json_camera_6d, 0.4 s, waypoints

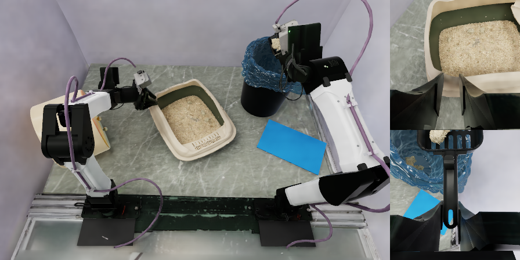R 322 -190 715, 29 -40 87, 84 -33 -43, 22. L -164 -125 923, 85 -14 51, 39 82 -42, 26. Camera 848, 2 -54 -84
{"right": {"position": [0.322, -0.190, 0.715], "rotation": [-0.454, -0.858, -0.242, 0.843, -0.325, -0.428], "gripper": 0.022}, "left": {"position": [-0.164, -0.125, 0.923], "rotation": [0.364, -0.557, -0.747, 0.388, 0.820, -0.422], "gripper": 0.026}}

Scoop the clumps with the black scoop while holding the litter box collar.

{"right": {"position": [0.371, -0.209, 0.709], "rotation": [-0.700, -0.714, -0.010, 0.609, -0.589, -0.531], "gripper": 0.000}, "left": {"position": [-0.169, -0.101, 0.938], "rotation": [0.383, -0.632, -0.674, 0.412, 0.770, -0.488], "gripper": 0.026}}
